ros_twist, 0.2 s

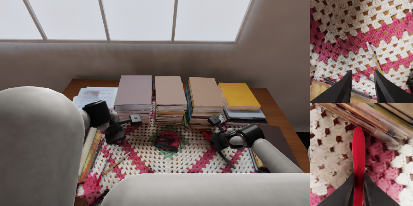R 438 -222 14, 39 20 -90, 46 -89 0, 13. L 389 201 112, 4 -13 -99, -94 -34 1, 30. Base. Camera 61 61 672, 69 0 -72, 0 -100 0

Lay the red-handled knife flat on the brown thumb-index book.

right_twist: {linear: {x: -0.030, y: -0.003, z: 0.099}, angular: {x: 0.02, y: -0.01, z: 0.02}}
right_gripper: {position: 0.000}
left_twist: {linear: {x: -0.005, y: -0.016, z: -0.004}, angular: {x: 0.00, y: -0.06, z: -0.36}}
left_gripper: {position: 0.030}
cmd_vel: {linear: {x: 0.000, y: 0.000}, angular: {z: 0.00}}
